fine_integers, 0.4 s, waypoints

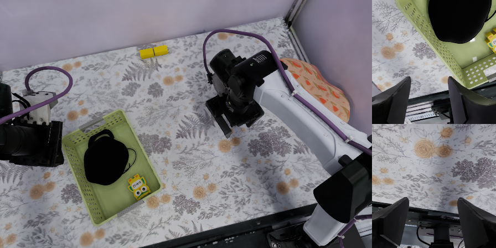R 329 -191 139, 3 1 -100, 25 -97 -1, 67. L 347 287 205, 22 -8 -97, -34 -94 0, 48. Camera 149 -3 772, 33 -8 -94, -24 -97 0
32850,-19076,13852,-31060,-3902,-499,6726,34694,28704,20461,30330,-5273,3635,4781

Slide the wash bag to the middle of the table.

38046,-36394,14446,-31342,-5501,-1811,6728,34694,28703,20459,30320,-5274,3635,4844
